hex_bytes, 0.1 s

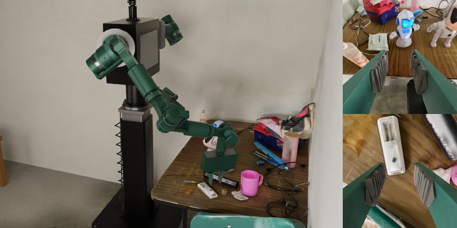R 200 853 1452, -7 97 25, 96 0 27, 38. L 62 722 2058, 78 57 -24, -29 0 -96, 30. Base. Camera 936, 0 34 94, 100 0 0

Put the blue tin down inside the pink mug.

80983679F7A47FA97A887800800800800800800A06800800800
